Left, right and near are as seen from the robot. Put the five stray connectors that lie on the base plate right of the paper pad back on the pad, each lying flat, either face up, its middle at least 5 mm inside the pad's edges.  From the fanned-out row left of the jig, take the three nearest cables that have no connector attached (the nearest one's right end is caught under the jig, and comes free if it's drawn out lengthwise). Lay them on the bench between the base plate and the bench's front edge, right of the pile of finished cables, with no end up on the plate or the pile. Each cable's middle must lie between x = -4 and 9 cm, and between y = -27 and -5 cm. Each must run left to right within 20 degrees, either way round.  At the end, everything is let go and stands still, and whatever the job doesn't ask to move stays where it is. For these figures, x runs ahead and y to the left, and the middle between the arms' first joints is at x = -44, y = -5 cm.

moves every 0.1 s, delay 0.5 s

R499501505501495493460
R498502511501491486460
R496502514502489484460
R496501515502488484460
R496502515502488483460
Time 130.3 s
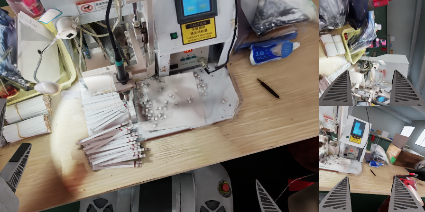C570 R563658272502535593594468510119e537621112 L437638294504535593501406535119e436648138

R495501515502488483482
R495502514502488483500
R496502515502488483500
R496502515502488483500
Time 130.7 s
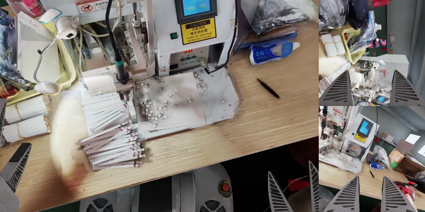C570 R563659275498535594585452520053e545626113 L437638294504535593501406535119e436648138

R496502514502489483500
R495503514501489483500
R496503514501488483500
R496502514502488483500
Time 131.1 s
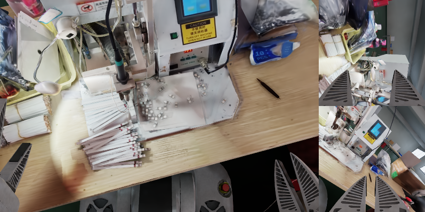C570 R562660281490534593567433531024e558631117 L437638294504535593501406535119e436648138

R496503514502488483500e526506519
R496503514502488483500
R497503514502489483500
R497503514502489483500
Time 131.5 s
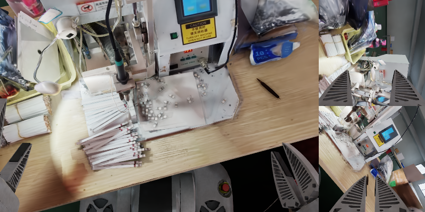C570 R561662286484536592544419539024e570635123 L437638294504535593501406535119e436648138

R497503514502488483500
R497504514502488483500
R497504514502488483500
R497504514502489483500
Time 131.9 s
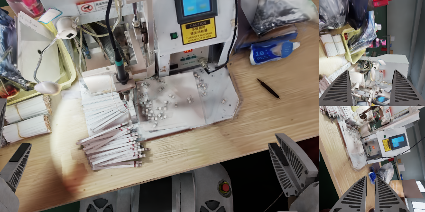C570 R560663291478539589517411543024e581637130 L437638294504535593501406535119e436648138

R497504513502489482500
R496504513501488483500
R496505513501488483500
R498503514502489482500
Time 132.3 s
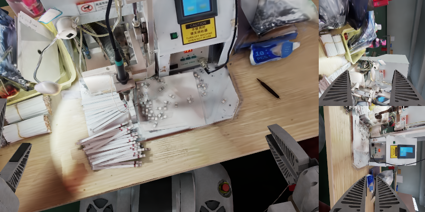C570 R559665296473543586488410541024e592636139 L437638294504535593501406535119e436648138

R497504513502489483500
R496505513502488483500
R496506513502488483500
R496505513502489483500
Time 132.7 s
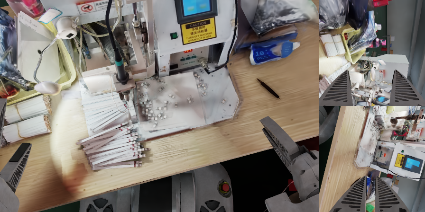C570 R557667301471548582461415536024e602633149 L437638294504535593501406535119e436648138

R497504513502489483500
R498504513502489482500
R498505513502489482500
R498504514502488482500
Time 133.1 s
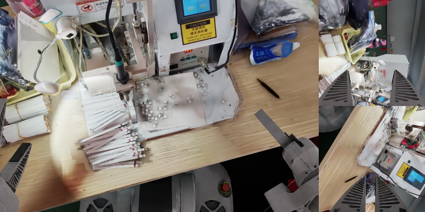C570 R556670306470554579437427526024e610628160 L437638294504535593501406535119e436648138

R498502515503488482500e502497529
R498500516503489482500e498506527
R497497518504489484500
R499494520505489484500
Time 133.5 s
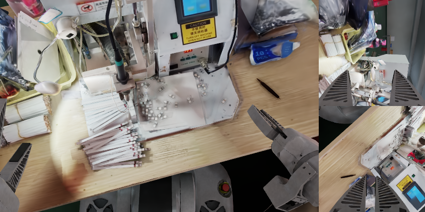C570 R554673310471560575419444514024e616622171 L437638294504535593501406535119e436648138

R499497518504489483500e491515527
R499495519504489483500e486522527
R494499516503489485500
R494500515503487489500
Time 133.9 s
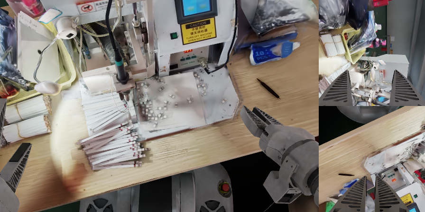C570 R552678313474566570406465498024e618620183 L437638294504535593501406535119e436648138

R495499516503485492500
R497504512502483496500
R497505511501482499500e500498507
R500508509500483499500e498500507
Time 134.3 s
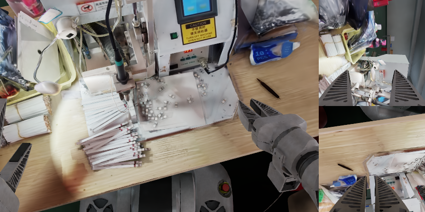C570 R551680318479570568402489481024e615623193 L437638294504535593501406535119e436648138

R498507507499486500500
R498504506500489500500
R501498507501494500500
R500498506501495500500
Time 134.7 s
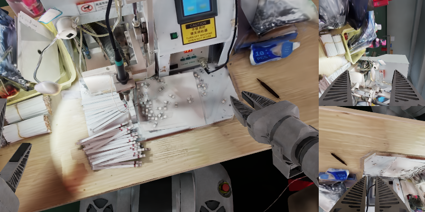C570 R547682323469570564409499458024e614623199 L437638294504535593501406535119e436648138

R500501505501494500500e496504505
R499501506501493500500e495505506
R498503505500492500500
R498502505500493500500
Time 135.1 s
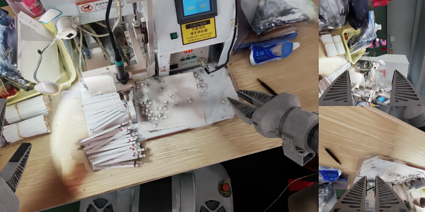C570 R546686324458571557419498442024e613623201 L437638294504535593501406535119e436648138

R500497506501496500500
R500497504
R500498503
R500499502
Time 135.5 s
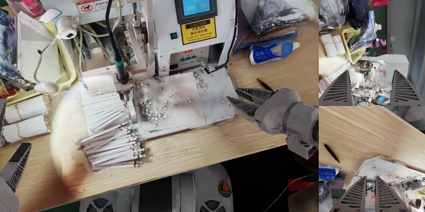C570 R546687325453571552425498434024e613624203 L437638294504535593501406535119e436648138

hold
hold
hold
hold
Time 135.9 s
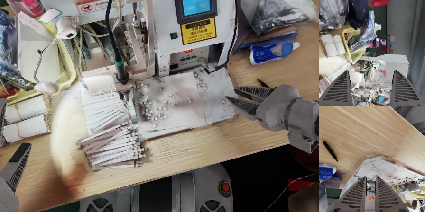C570 R545687326450571550429498430024e612624205 L437638294504535593501406535119e436648138

hold
R496507500501497500500
R493512499501494500500
R493509500500495501500
R495505503500496501500
R495506503500496500500
R496505503501497500500
R496503503501498500500
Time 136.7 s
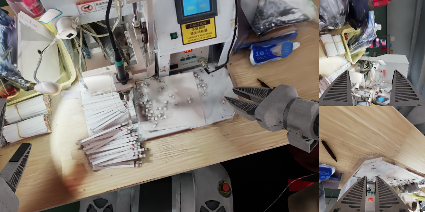C570 R544689326449571549431499428024e611625206 L437638294504535593501406535119e436648138

R497504502500498500500
R498502502
R499501502
R499502501
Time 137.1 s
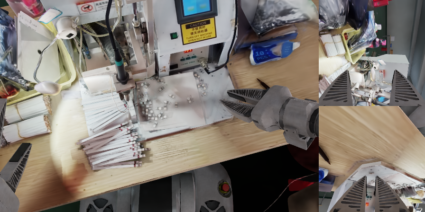C570 R542693327445571545435499424024e610626207 L437638294504535593501406535119e436648138

R500503500
R500502500
R500502499
R500503499
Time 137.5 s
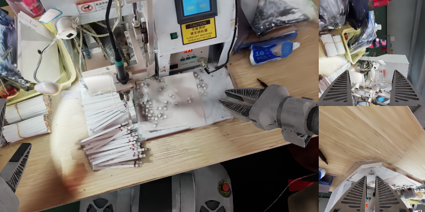C570 R542694327445571544437499422024e609627209 L437638294504535593501406535119e436648138

R501503499
R500502498
R500502498
R500502499
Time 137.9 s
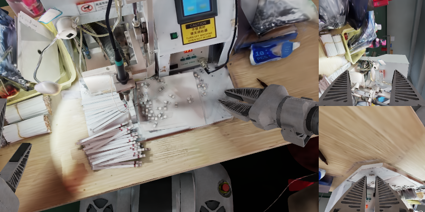C570 R541695328445571544437499422024e608627209 L437638294504535593501406535119e436648138

hold
hold
R500501499
R501502499
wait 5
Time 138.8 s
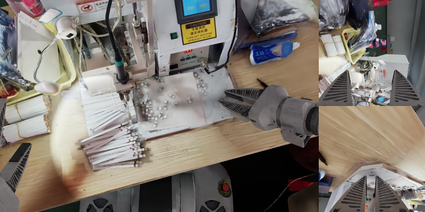C570 R541695327444570544437499422024e608628208 L437638294504535593501406535119e436648138

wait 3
R501501499500499500486
R501502499500499500486
R501501500500500500495
hold
R501498499
R501494499
R497491499500502500500
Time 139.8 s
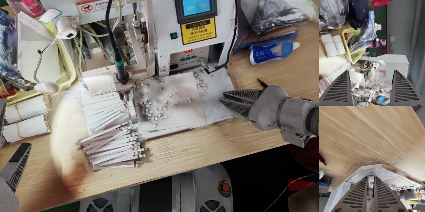C570 R541696327444570544438499422012e608628208 L437638294504535593501406535119e436648138

R493488500500505500500
R490489499500505501500
R489490498500505501500
R493494498
R496497498
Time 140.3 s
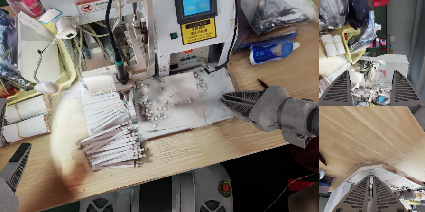C570 R542695327444570544437499422009e609627208 L437638294504535593501406535119e436648138

R498497500
R498497501
R498497501
R498497501
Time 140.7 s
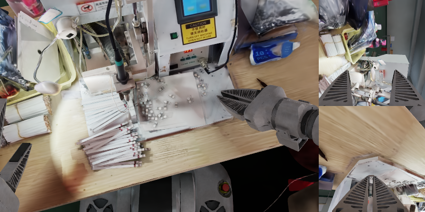C570 R539691327448570548432499427009e609627207 L437638294504535593501406535119e436648138

R499498501
hold
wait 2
R485498497
R470497494
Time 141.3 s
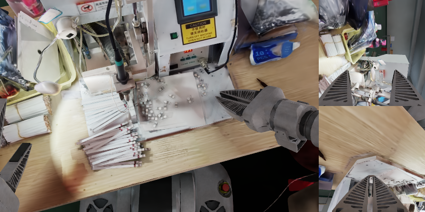C570 R538691326448570548432499427009e609628207 L437638294504535593501406535119e436648138

R471498493
R472504494
R469511494
R473510494
R488505498
R499504500
R501504500
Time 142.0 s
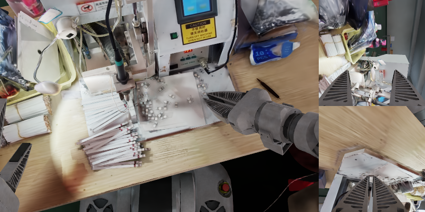C570 R529691325448570549431499427009e606630208 L437638294504535593501406535119e436648138

R502504499
R502503499500500499509
R502503499500500499509
R502503500500500499505
